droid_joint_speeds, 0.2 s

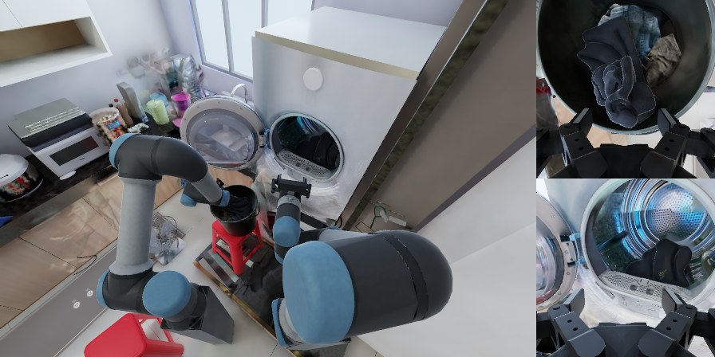R joints -168 -91 151 -224 -109 5, 412 -103 139, 96 -10 -26, -10 -100 0, 85. L joints -187 -43 114 -178 -102 123, 604 298 -265, 26 -22 -94, -73 60 -34, 73. Camera -128 -27 752, 65 2 -76, 6 -100 3

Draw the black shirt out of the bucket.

[0.00, 0.00, 0.00, 0.00, 0.00, 0.00, 0.00, -0.04, 0.14, -0.04, -0.14, 0.05, -0.04, 0.62]
